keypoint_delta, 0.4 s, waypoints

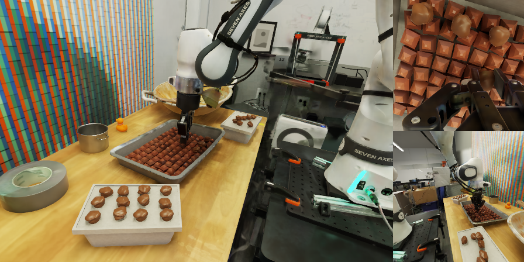R -7 359 683, -1 100 0, -20 0 -98, 21. Camera 414, 4 43 90, 100 -9 0

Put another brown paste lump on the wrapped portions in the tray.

R502509495503500497503500506
